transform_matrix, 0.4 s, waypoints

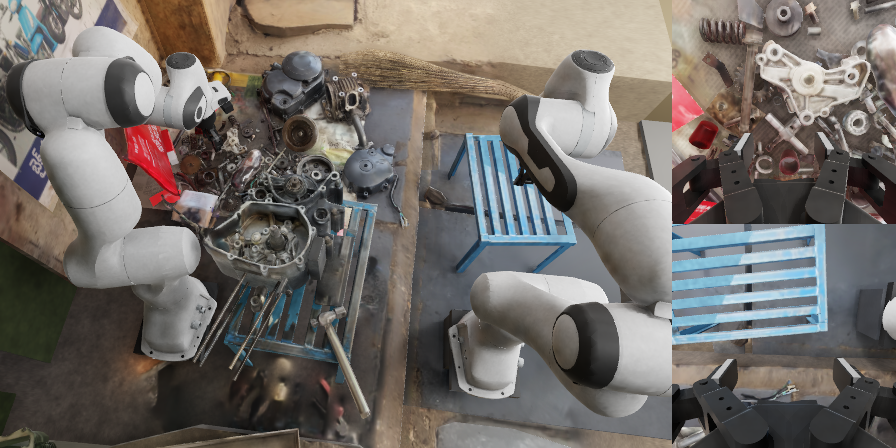R 333 -391 318, 0 1 -100, -100 -1 0, 85. L 488 420 59, 0 0 -100, -73 -69 -1, 55. Camera -282 -17 1219, 42 3 -91, 11 -99 2
right matrix: 0.011 -1.000 -0.004 0.333 -1.000 -0.011 0.008 -0.391 -0.008 0.004 -1.000 0.318; gripper: 0.085
left matrix: 0.688 -0.726 0.003 0.488 -0.726 -0.688 0.004 0.420 -0.001 -0.005 -1.000 0.059; gripper: 0.055

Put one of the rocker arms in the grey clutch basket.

left matrix: 0.679 -0.734 -0.003 0.484 -0.734 -0.679 -0.001 0.422 -0.001 0.003 -1.000 0.056
